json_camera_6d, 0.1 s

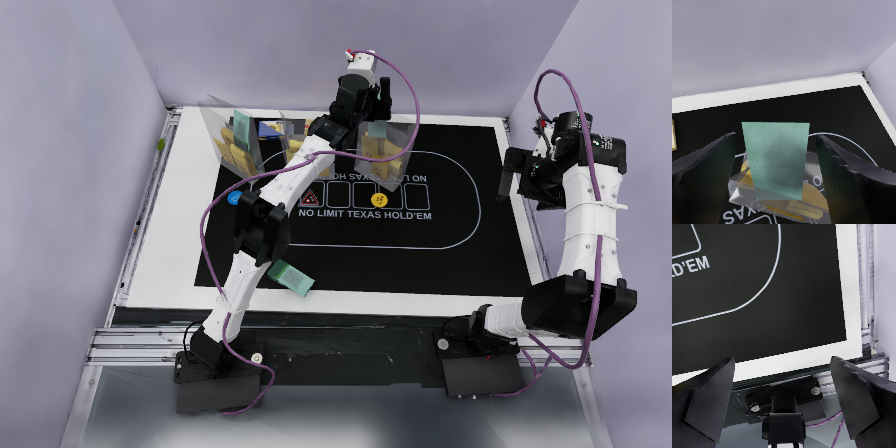R 407 -54 816, 7 10 99, 97 22 -9, 86. L 101 -316 941, 41 -67 63, 90 18 -40, 70. Camera 933, 2 -48 -88
{"right": {"position": [0.407, -0.054, 0.816], "rotation": [0.226, -0.971, 0.078, 0.972, 0.219, -0.090], "gripper": 0.086}, "left": {"position": [0.101, -0.316, 0.941], "rotation": [-0.154, -0.725, -0.672, 0.901, 0.176, -0.396], "gripper": 0.070}}

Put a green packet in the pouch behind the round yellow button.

{"right": {"position": [0.407, -0.054, 0.816], "rotation": [0.226, -0.971, 0.079, 0.972, 0.219, -0.090], "gripper": 0.086}, "left": {"position": [0.103, -0.321, 0.940], "rotation": [-0.166, -0.705, -0.689, 0.900, 0.177, -0.398], "gripper": 0.036}}
